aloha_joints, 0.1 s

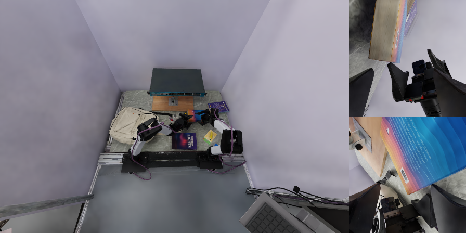R joints -4 80 37 -6 -21 70, 338 -233 95, 64 33 -70, -64 -28 -72, 71. L joints -58 122 60 43 -17 -112, 314 -165 91, 72 -61 -32, 41 1 91, 84. Camera -180 12 975, 51 -3 -86, -2 -100 3
[-1.013, 2.138, 1.047, 0.750, -0.295, -1.948, 0.96, -0.063, 1.400, 0.654, -0.105, -0.370, 1.224, 0.81]

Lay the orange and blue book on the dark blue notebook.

[-0.984, 2.261, 1.185, 0.688, -0.269, -1.933, 0.96, -0.059, 1.388, 0.675, -0.026, -0.354, 1.228, 0.80]
